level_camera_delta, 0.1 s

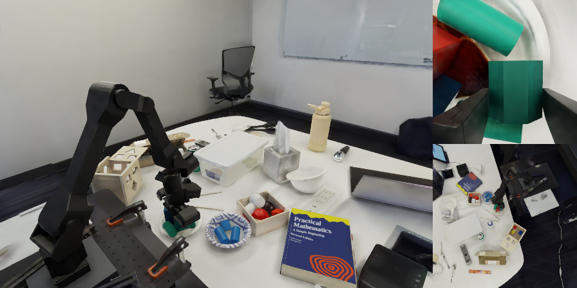R -137 586 632, 6 100 3, 59 -1 -81, 35. Camera 644, -1 44 90, 100 3 0

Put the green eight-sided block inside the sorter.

R485453513500495500495
